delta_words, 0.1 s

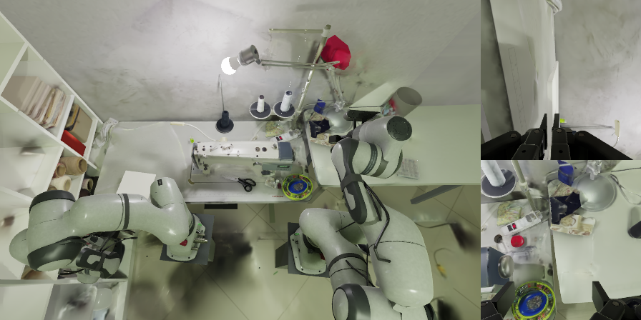R 438 801 503, 4 89 44, 100 0 -9, 88. L -579 1124 326, 16 6 98, 3 -100 5, 7. Camera 1186, 1 89 46, 100 -1 0

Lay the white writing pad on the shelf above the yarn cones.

R open 1 L left 18 up 34 away 34 tipnear 7 cw 4 tipleft 3 close 7
